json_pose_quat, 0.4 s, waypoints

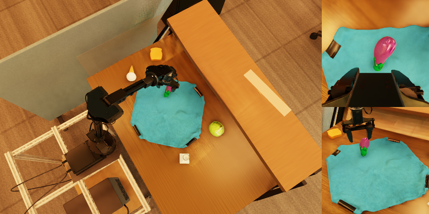R 333 58 75, 1 1 -100, 67 -74 0, 52. Camera 126 -223 986, 15 23 -96, 84 -54 0
{"arm": {"position": [0.333, 0.058, 0.075], "rotation": [0.003, -0.933, -0.360, -0.005], "gripper": 0.052}}

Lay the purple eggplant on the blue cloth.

{"arm": {"position": [0.349, 0.100, 0.071], "rotation": [0.004, -0.931, -0.366, 0.002], "gripper": 0.056}}
